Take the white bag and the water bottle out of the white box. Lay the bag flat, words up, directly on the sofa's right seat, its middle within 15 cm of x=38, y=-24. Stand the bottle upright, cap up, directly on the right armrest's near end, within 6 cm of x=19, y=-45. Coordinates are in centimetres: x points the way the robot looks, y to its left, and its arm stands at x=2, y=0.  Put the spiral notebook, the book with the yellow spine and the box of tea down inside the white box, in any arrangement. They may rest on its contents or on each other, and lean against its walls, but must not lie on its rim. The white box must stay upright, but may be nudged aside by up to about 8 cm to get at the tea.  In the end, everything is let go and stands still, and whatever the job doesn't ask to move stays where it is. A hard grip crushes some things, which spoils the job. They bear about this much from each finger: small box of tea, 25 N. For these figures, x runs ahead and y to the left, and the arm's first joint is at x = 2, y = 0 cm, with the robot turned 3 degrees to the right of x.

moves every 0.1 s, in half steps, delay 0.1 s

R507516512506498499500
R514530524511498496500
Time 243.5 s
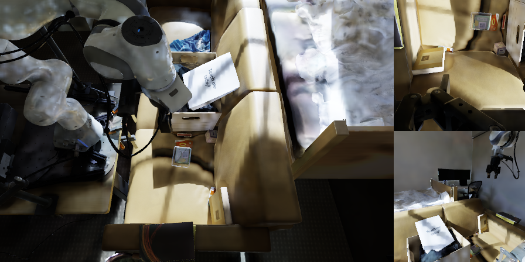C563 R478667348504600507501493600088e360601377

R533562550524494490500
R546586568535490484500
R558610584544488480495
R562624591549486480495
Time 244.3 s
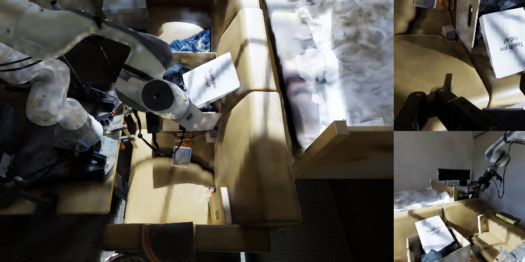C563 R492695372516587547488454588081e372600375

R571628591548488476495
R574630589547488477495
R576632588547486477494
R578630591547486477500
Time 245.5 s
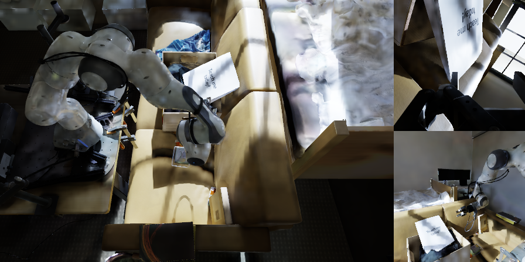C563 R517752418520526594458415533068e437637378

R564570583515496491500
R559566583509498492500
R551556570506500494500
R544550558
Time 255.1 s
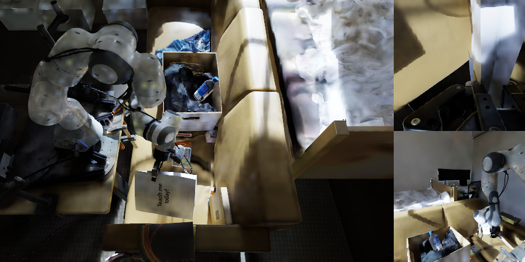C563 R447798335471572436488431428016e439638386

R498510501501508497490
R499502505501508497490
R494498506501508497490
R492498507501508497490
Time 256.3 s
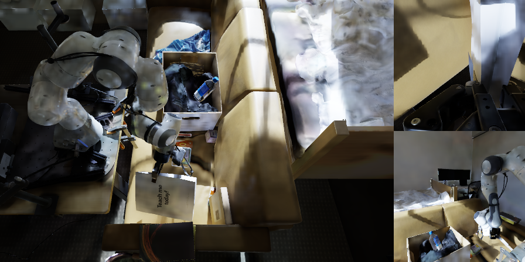C563 R447801335470572437485432428016e440641385

R502494499
R501496497
hold
hold
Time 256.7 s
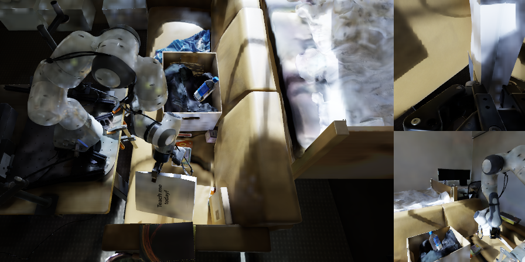C563 R447800335470572437485432428016e440641385

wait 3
R502518499501502502490
R503536501
R504554507500504504490
R507572512500504504490
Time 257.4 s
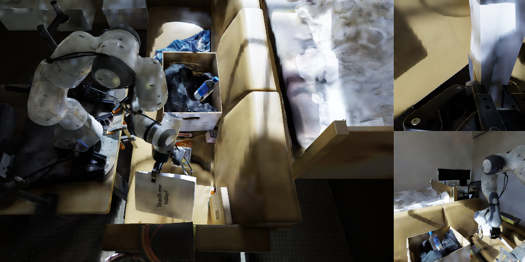C563 R447802336470572438485432428016e441642385

R508580525502504503490
R508582537
R508580544503504501490
R508582549
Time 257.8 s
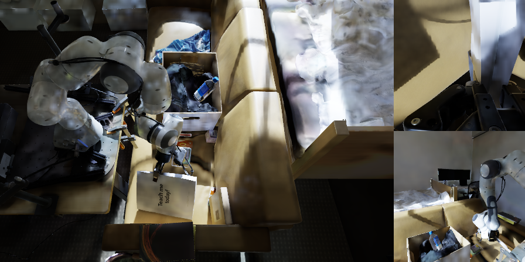C563 R448808339469571437486431429016e444648385

R506588552509504499514
R505594555512502500505
R505598555513502499512
R503592545512502500505
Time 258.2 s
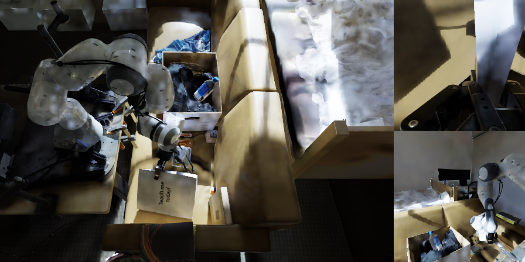C563 R448814344468571437486431429023e446653386

R504586537509502499510
R502582531509504499505
R503580528508504498508
R501576525506504499500
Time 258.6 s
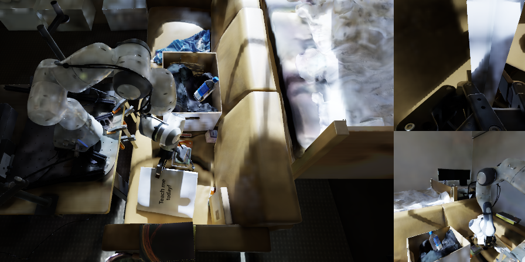C563 R449821348468573439487433427034e448659387

R501574525506504499507
R500570523506504499500
R500560519506504499500
R499548514
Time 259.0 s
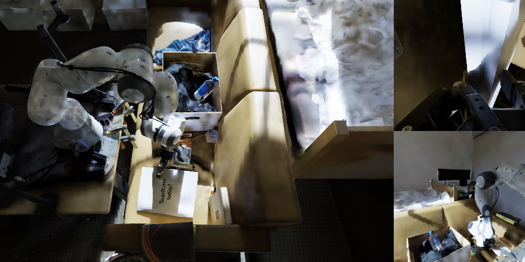C563 R449827350469574440487434426041e449663388

R499538510
R498532508
R498530508
R498528508
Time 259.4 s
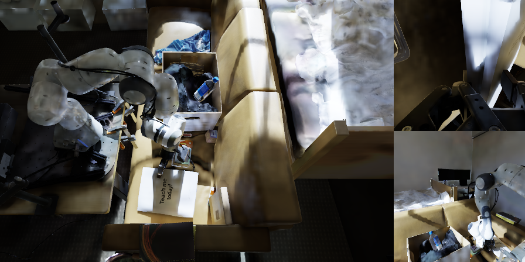C563 R449828351468574441486434426041e449666388

R497526507
R498520504
R498512501
R500506500
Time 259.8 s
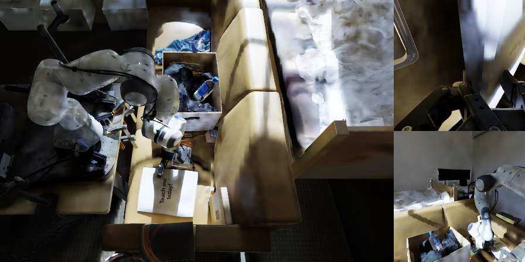C563 R449831352468575442484435425041e450668388

hold
hold
hold
R501496497
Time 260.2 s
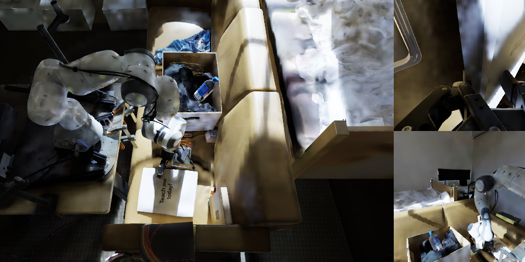C563 R449832352468575443484436425041e450668388

R501496497
R501496497
hold
hold
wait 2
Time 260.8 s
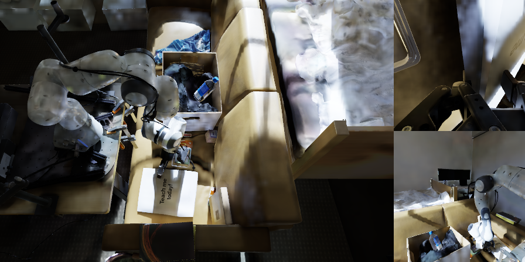C563 R449832351468575442485436425041e450668388

hold
R502492508
R507488515
R514484527511502496500
R518480538521504492500
R524466548531506489507
R524452556539508488507
R523416554532510490508
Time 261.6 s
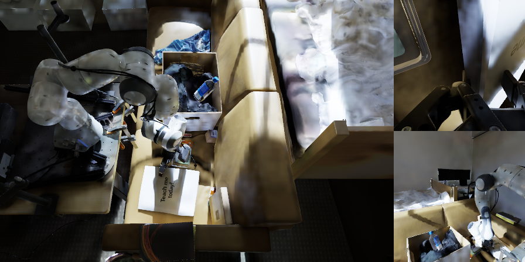C563 R452831355471581449483443420046e449665387

R514378543520512495500
R517340536510522494515
R520316533506532494513
R522300529501542495523
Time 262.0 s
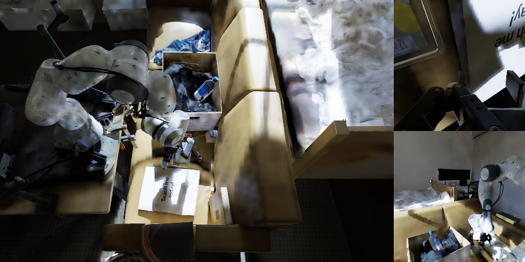C563 R459816363472588462472454416062e443648380

R521296527501548495515
R524302539503554493520
R525312550503560493514
R529326569502568492510
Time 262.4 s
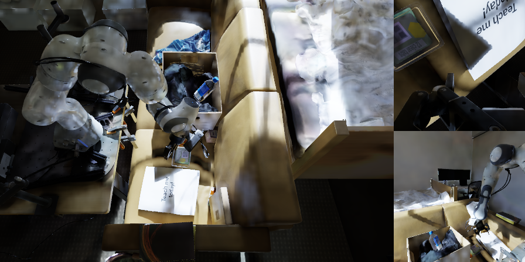C563 R467789369467590472448458426085e431629376

R533340583502574492500
R537356597501582490500
R543366607500586488500
R549382617500590488500
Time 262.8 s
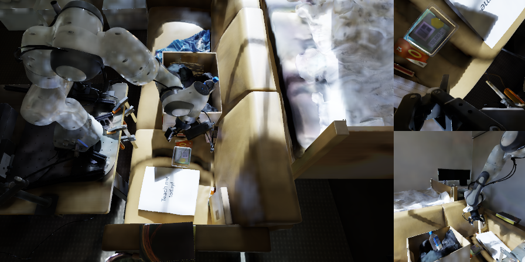C563 R475768384466594489421466450088e420618378

R552394622501592490500
R556414632501596490500
R557430641501598490500
R557454650503598489500
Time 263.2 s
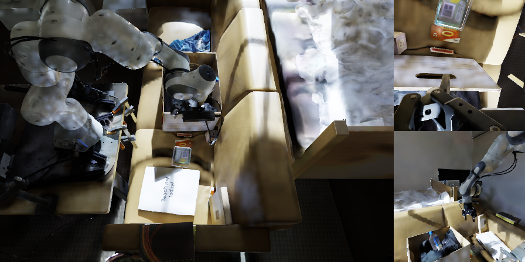C563 R485755405474596507404474491088e415614381

R560472655503598489500
R559496656503598489500
R559514656503596489500
R559532661505594490500
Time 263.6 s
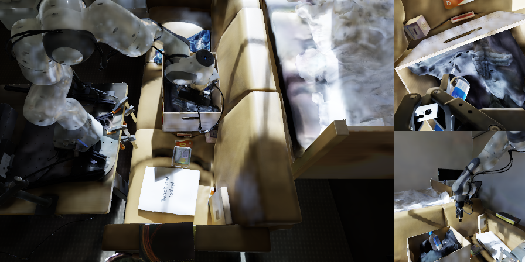C563 R495753429489598519409483537088e415615388

R559542661507594491500
R561550657507592491500
R564554650507588491500
R559568626506572494500
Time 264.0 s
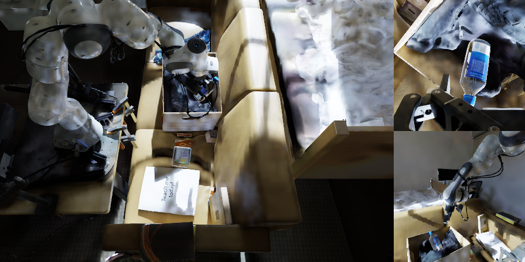C563 R502758450505597523429487569088e420619396

R553582601504556495500
R542582563503536501500
R536580537501522502500
R528554516502514503500
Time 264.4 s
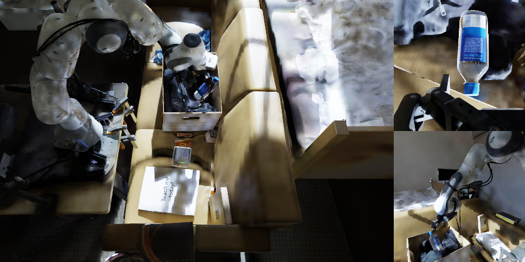C563 R507769466515596523448488584088e426629408

R522528506502510503500
R515510505500508504500
R508500505500508504500
R503498505500508504500
